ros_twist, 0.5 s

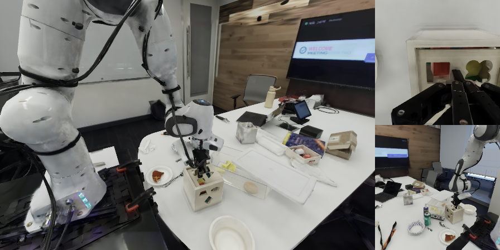R 438 -103 143, 0 -1 -100, 19 98 -1, 0. Camera 126 -511 649, 46 77 -44, 86 -52 0

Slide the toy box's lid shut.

twist: {linear: {x: -0.025, y: 0.005, z: 0.000}, angular: {x: 0.00, y: 0.00, z: 0.00}}
gripper: {position: 0.000}
